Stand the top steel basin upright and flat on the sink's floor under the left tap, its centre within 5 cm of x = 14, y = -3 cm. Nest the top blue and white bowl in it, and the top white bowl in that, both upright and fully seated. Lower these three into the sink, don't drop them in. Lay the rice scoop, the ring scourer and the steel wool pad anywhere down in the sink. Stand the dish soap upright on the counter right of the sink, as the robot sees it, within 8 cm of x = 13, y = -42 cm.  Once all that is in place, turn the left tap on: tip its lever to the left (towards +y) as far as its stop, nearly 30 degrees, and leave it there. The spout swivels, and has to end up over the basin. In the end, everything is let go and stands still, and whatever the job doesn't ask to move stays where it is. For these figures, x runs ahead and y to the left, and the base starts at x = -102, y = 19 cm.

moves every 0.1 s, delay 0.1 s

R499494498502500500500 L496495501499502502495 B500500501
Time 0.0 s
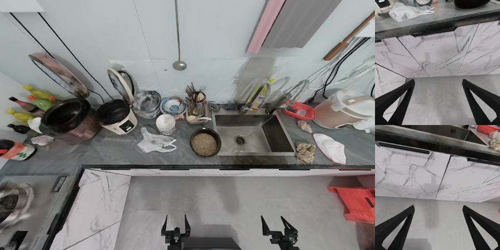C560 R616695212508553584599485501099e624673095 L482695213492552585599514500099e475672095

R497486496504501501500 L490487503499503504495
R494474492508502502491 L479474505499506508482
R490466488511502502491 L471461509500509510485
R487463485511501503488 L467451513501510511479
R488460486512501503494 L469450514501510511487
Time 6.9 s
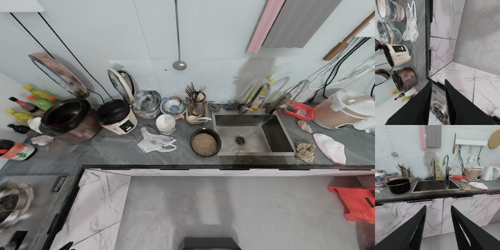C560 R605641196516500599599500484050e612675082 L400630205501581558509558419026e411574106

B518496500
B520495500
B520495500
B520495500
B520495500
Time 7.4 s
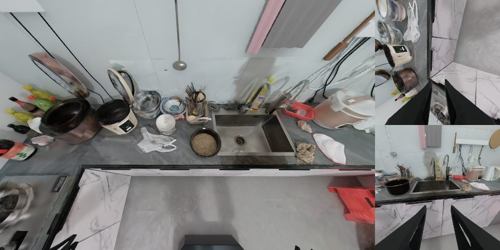C560 R606641201516500599599499484050e613675087 L401630210501581558509558419026e412574111

B520495500
B520494500
B520494500
B520494500
B520495500
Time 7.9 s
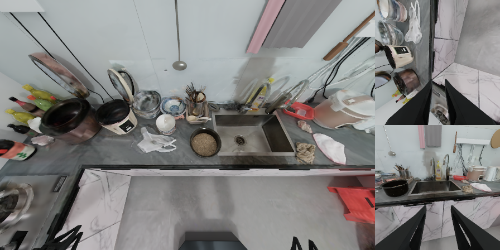C560 R607641207516500599599499484050e614675093 L402630216501581558509558419026e413574117

B520495500
B520495500
B520495500
B520495500
B520495500
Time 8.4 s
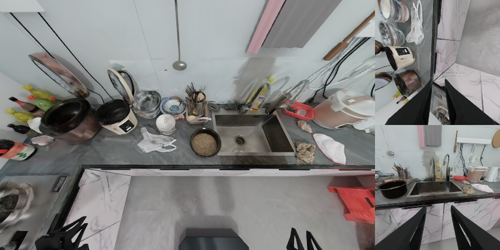C560 R608641214516500599599499484050e615675099 L403630223501581558509558419026e415574123

B520495500
B520495500
B520495500
B520495500
B520495500
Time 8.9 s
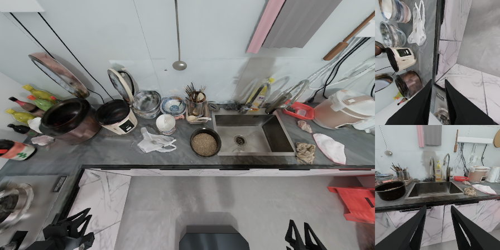C560 R610641220516500599599499484050e617675105 L405630229501581558509558419026e416574129

B520495500
B520494500
B520494500
B520494500
B520495500
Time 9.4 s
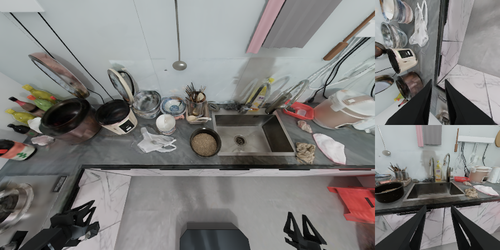C560 R611641226516500599599499484050e618675111 L406630235501581558509558419026e417574136

B520495500
B520495500
B520495500
B520495500
B520495500
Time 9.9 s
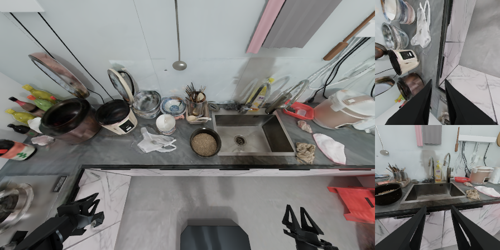C560 R612641232516500599599499484050e619675117 L407630241501581558509558419026e419574142

B520495500
B519495500
B519495500
B519495500
B520495500
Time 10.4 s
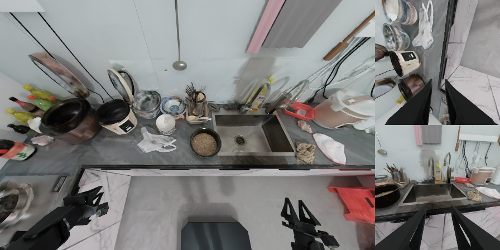C560 R613641237516500599599499484050e620675123 L408630246501581558509558419026e420574147

B520495500
B520494500
B520494500
B520494500
B520495500
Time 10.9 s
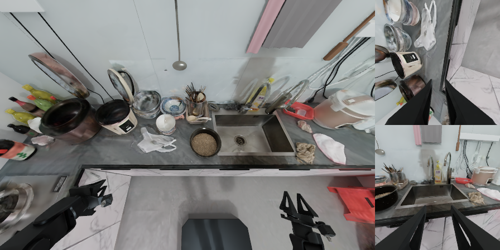C560 R615641243516500599599499484050e622675129 L410630252501581558509558419026e421574153

B520495500
B520495500
B520495500
B520495500
B520495500
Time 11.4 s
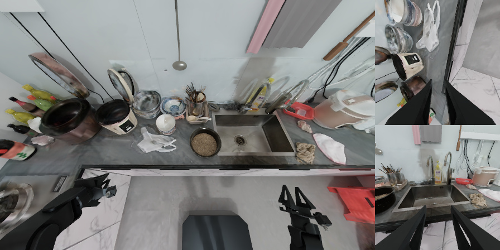C560 R616641250516500599599500484050e623675135 L411630259501581558509558419026e423574160

B520495500
B520495500
B520495500
B520495500
B520495500
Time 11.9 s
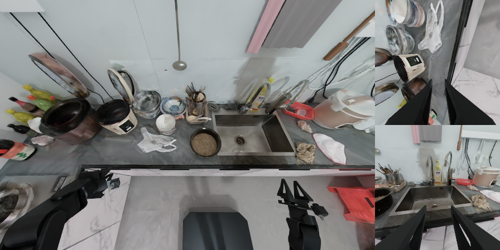C560 R617641256516500599599500484050e624675142 L412630265501581558509558419026e424574166

B520494500
B520494500
B520494500
B520495500
B520495500
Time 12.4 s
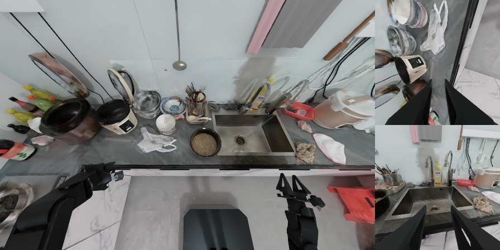C560 R619641262516500599599500484050e626675148 L414630271501581558509558419026e425574172

B520495500
B520495500
B520495500
B520495500
B520495500
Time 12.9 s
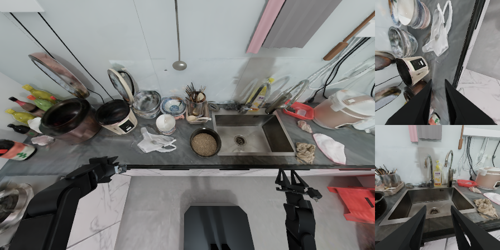C560 R620641269516500599599500484050e627675154 L415630278501581558509558419026e426574178

B520495500
B520495500
B519495500
B520495500
B520495500
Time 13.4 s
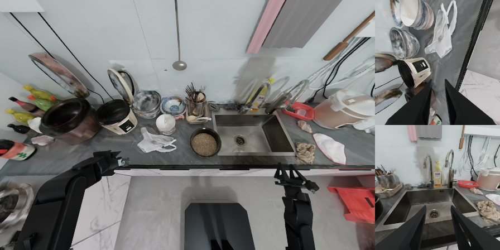C560 R621641275516500599599500484050e628675160 L416630284501581558509558419026e428574184

B520494500
B520494500
B520494500
B520495500
B520495500
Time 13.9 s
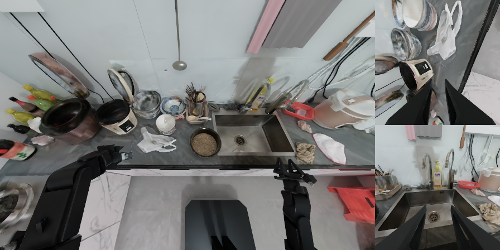C560 R623641281516500599599500484050e630675166 L418630290501581558509558419026e429574191

B520495500
B520495500
B520495500
B520495500
B520495500
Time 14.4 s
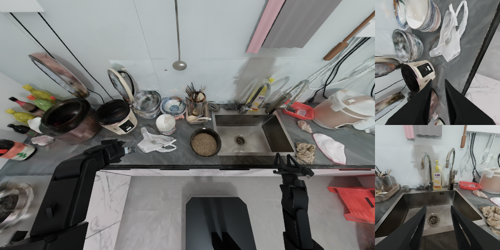C560 R624641286516500599599500484050e631675172 L419630295501581558509558419026e430574196

B520495500
B519495500
B520495500
B520495500
B520495500
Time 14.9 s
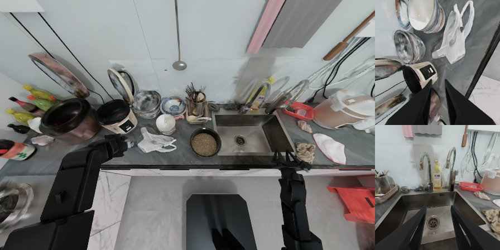C560 R625641293516500599599500484050e632675178 L420630302501581558509558419026e432574203

B520494500
B520494500
B520494500
B520495500
B520495500
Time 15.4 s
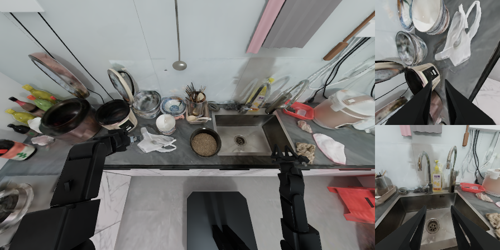C560 R627641299516500599599500484050e634675184 L422630308501581558509558419026e433574209

B520495500
B520495500
B520495500
B520495500
B520495500
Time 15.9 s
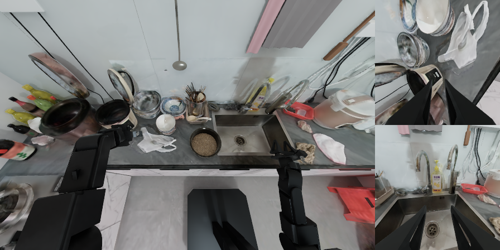C560 R628641305516500599599500484050e635675190 L423630314501581558509558419026e434574215

B520495500
B520495500
B520495500
B519495500
B519494500
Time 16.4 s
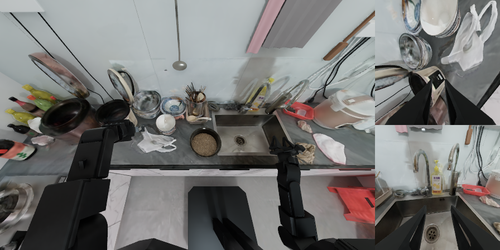C560 R629641311516500599599500484050e636675197 L424630320501581558509558419026e436574221

B519494500
B520494500
B520495500
B520495500
B520495500
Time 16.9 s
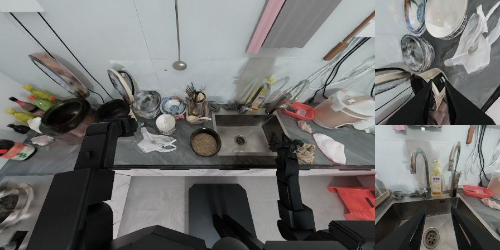C560 R630641317516500599599500484050e637675202 L425630326501581558509558419026e437574226

B520495500
B520495500
B520495500
B520495500
B520495500
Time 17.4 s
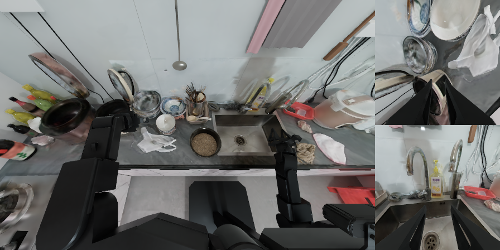C560 R632641323516500599599500484050e639675209 L427630332501581558509558419026e438574233

B520495500
B520495500
B520495500
B520494500
B515495500
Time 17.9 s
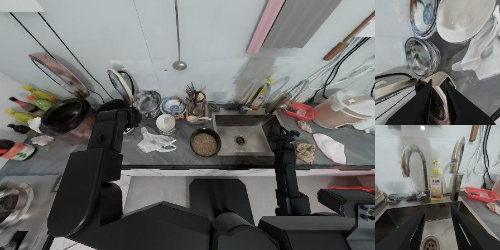C560 R633641330516500599599500484050e640675215 L428630339501581558509558419026e439574239

B510496500
B506498500
hold
hold
hold
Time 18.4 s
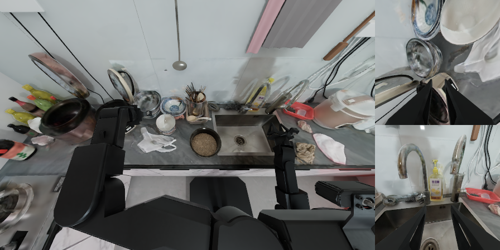C560 R634641332516500599599500484050e641675218 L429630342501581558509558419026e440574242

hold
B505498500
B510498501
B510498501
B509498500
B505498500
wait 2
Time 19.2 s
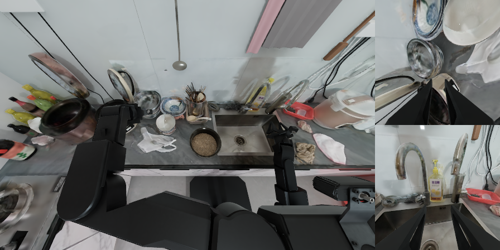C560 R634641335516500599599500484050e641675220 L429630344501581558509558419026e440574245

hold
R501502507501500500500 L499503502
R502505514502501500500 L498505504
R503510526503502500500 L494512507
R503514534503502500500 L494519510
R503515537502501500500 L496524514
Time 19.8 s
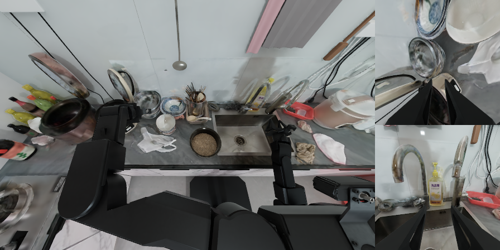C560 R635641340517494598599499483050e641675225 L427630346502580561510560421026e441574246

R503515537502501500500e504498530 L495530512497500500500
R503511537502500501500 L492529512
R501509538501498499500 L490529511497499501500
R502505538501498499500 L491528512497499501500
R504505539501498500500 L493528512497499500500
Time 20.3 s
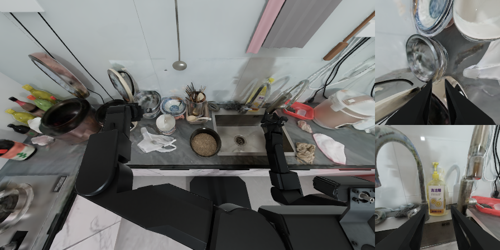C560 R636644358517488598599501483050e643674239 L425638353502579561510561421026e444576256

R504503539501498499500 L493528511497499500500
R506503539501499499500 L492528510497499501500
R506501539501498500500 L494522504497499501500
R506501540500497500500 L497515499497499501500
R508496537500497499500 L499510497
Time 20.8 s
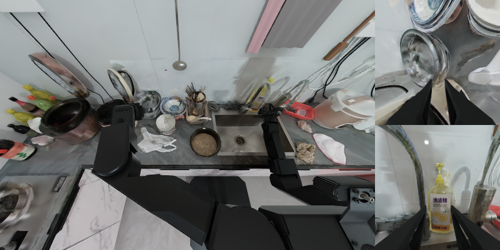C560 R636642376511483598599501489050e645669255 L422646359502580560511560421026e447578265

R509495532499497500500 L500510497
R508495525500497500500 L500510497
R507496520499498500500 L500510497
R506497516498498500500 L500507498
R505495513500498500500 L501504500
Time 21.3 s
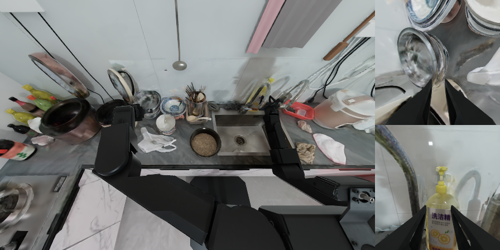C560 R638639388505482598600500495050e648664266 L422647358502580560511559420026e447579265

R505496511500498500500 L502503501
R504498510 L501502500
R504498509
R503497508499499501500
R503497508
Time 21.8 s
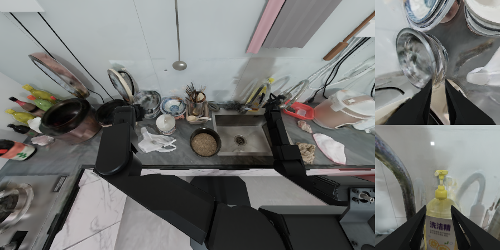C560 R639636393501482598600500499050e651661271 L422648358502581559511558420026e447579265

R505497508500499500500
R504499506
R504501503
R502502502
R501502502
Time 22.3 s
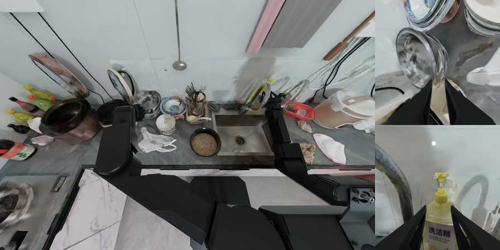C560 R639635394500482598600500500050e652659272 L422648358502581559511558420026e447579265

R501502502
R501501502
hold
hold
hold
hold
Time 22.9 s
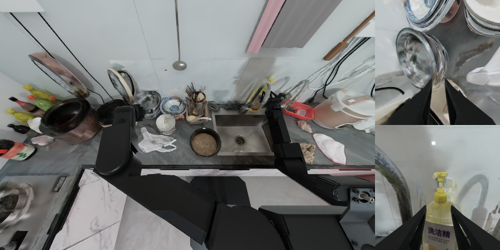C560 R640635395500483598600500500050e652659273 L422648358502581559511558420026e447579265

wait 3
R500500503 L500504502
R501500507500501500500 L500508505
R502499514500502500500 L501518510
R503498519500503500500 L504525515
R501499522 L503524514
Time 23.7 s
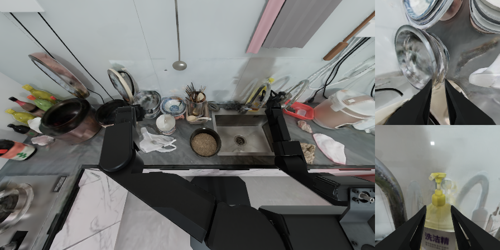C560 R642634399502482598600500498050e652657276 L422651361501580560511559420026e449581268

R497500522499501500500 L500518510
R495503518 L497512506
R494503515 L498510504
R494504509499499500492 L500507502499500501491
R495504504499500500492 L502505501500501501491
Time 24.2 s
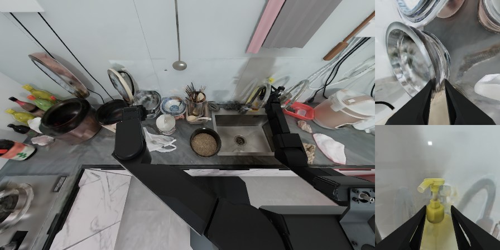C560 R643632407504482598600501496048e651651284 L422657365501581559511559420024e453585276

R495504501499500500485 L503504502500501500486
R494505500499499500489 L503505500499500499491
R494505500499499500494 L503505499
R495505500 L503505499
R495505500 L503505499
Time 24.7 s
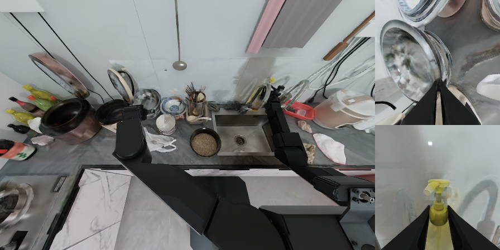C560 R643632408504482598600501496035e650650285 L421657366501580560510560420006e453585276

R496504500 L503505499
R497504500499500500486 L503504499499501500495
R497503500 L502504499499501500495
R497502500 L502504498
R498502500 L502505498
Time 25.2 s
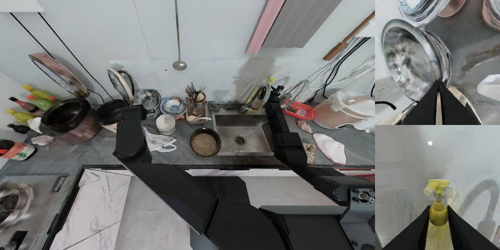C560 R642632408504482598600501496035e650650285 L421657366501580560510560421005e454585276

R499502500 L502505498
L502499498499500499496
R499501500 L502494498499500498496
R499497499 L502484498499501495496
R500492498 L501475500501501494496
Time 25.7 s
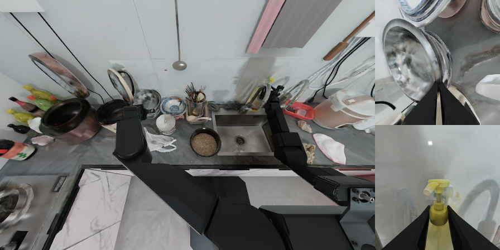C560 R642632408504482598600501496035e650650285 L422657366501580559511559420005e454585276

R500491497 L498469502503500492497
R500492497 L499466503504500489497
R501494498 L500466504505499491498
R501494498 L503464506506499493498
R501494498 L509465505506499495498
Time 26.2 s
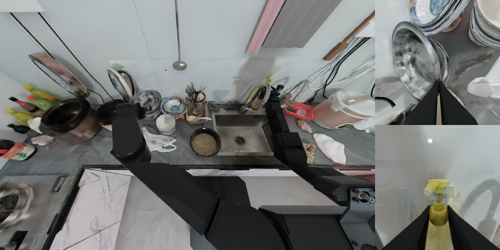C560 R642632408504485599600501496035e650650285 L425650362516581556520553418003e453581276

R501495498 L513465504507500496498
R501495498 L514468500507501497498
R501495499 L513472499506500499498
R501495499 L516473500506500499498
R502496500 L517471501506501499498
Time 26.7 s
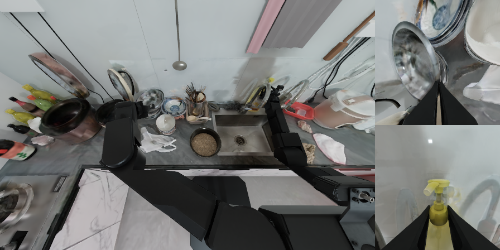C560 R642632408504484599600501496035e650651284 L432646361518580557523553418003e449579269

R502496500 L516471500506501500498
R502496500 L513471500506500501498
R502498500 L513469500506500501498
R502498500 L513468501506500501498
R502498500 L507471503506501501498
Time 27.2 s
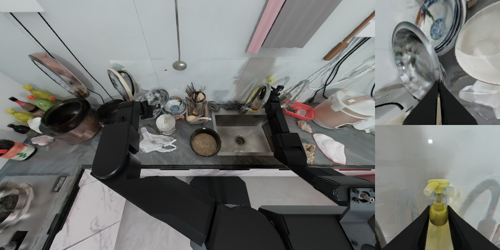C560 R642632408504484599600501496035e650651284 L441642359516581556520553417003e446578263

R502498500 L505472503506500501498
L502473501505499502498
L505471501506500500498
L501472503507499500498
L500474503506499500498
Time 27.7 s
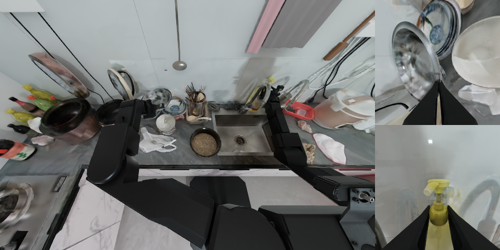C560 R641632408504484599600501496035e650651284 L445639358514582555517553417003e445577261

L499475502506499500498
L500473503506499501498
L501472503506499501498
L502473503506499500498
L499475503506499499498
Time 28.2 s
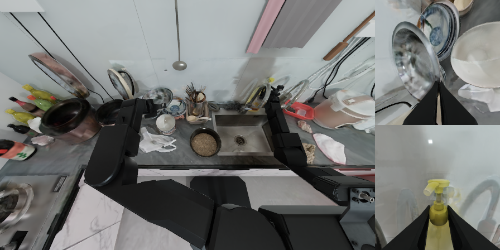C560 R641632408504484599600501496035e650651284 L448637357511583555515554417003e445576259

L496477503506498499498
L493478503506498499498
L494478504506499499498
L493479504505498500498
L493479504505498500498
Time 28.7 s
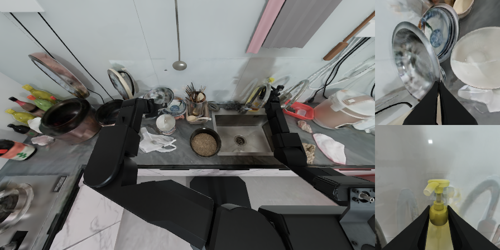C560 R641632408504484599600501496035e650651284 L449636357512582556515554417003e445576259

L495484503504499499498
L497493501
L499497500
L499497500
L499498500
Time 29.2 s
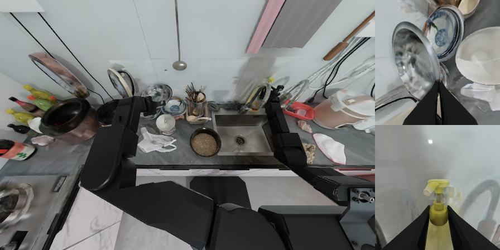C560 R641632408504484599600501496035e650651284 L447632358511580559516557419003e444575257

hold
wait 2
R501500496501502500490 L501499493500502501498
R502500492502504499490 L503498485500504502498
R503502484503507499490 L504497473499506503498
R503505479503510500490 L506496465498508504498
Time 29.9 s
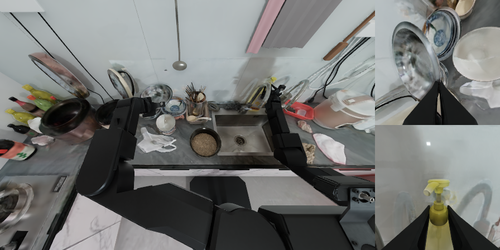C560 R644629406509481598600500491035e649652283 L447631354512580559513557419003e443575254

R496508484501506501490 L506497477499506503498
R493506483502505501490 L509498478499507503498
R499500478504509499490 L512499472497509504498
R497501484503505500490 L509499477498506502498
R492506481501504501490 L510501480499504502498
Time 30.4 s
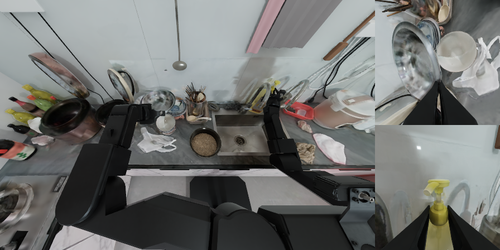C560 R646629398523476594597499476035e645657278 L450628341514582555502555417003e440574243

R492507473502507500490 L517502476498505503498
R485502465504506500490 L524501474498506502498
R483506464502505500490 L527501479499504501498
R481505465 L529502486
R482502466 L530502488
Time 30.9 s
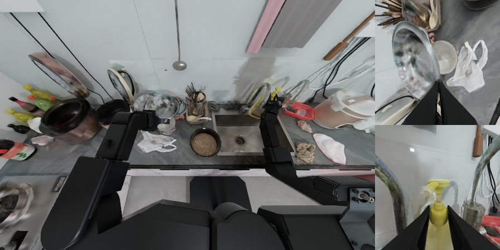C560 R642631383534473590594499465035e639665268 L457628330514584552496553415003e439574234

R483498466 L528504489
R483499466501498501490e504511474 L527506489
R482501466500497501490e507510474 L527508489497501500498
R482500467500495499490 L527510488497501500498
R493499465 L528510490498501500498
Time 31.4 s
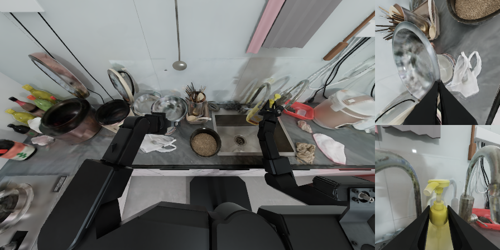C560 R634630368532473591595501467035e638670256 L470627326513583554496555416003e438574232

R497500465499498499490 L531512488497501499498
R499500465 L532514486496501500498
R502497464499498499490 L533515485495502500498
R508497463499498500490e519503468 L536514486496503500498
R511496463500498499490 L537514486496502500498
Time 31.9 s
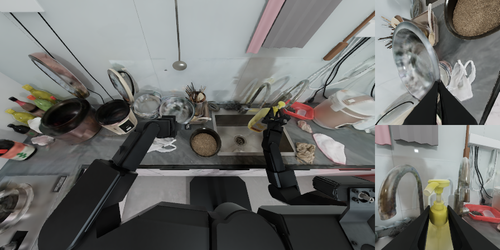C560 R634630351529475592595501470035e641674242 L481627322511583554499555416003e438574233

R520497468499498499490 L542514485496503500498
R526498472498498500490 L544515485496503500498
R536497480 L545515484495504500498
R540497486500500498490 L544515483495504500498
R526499493 L531513488496504499498
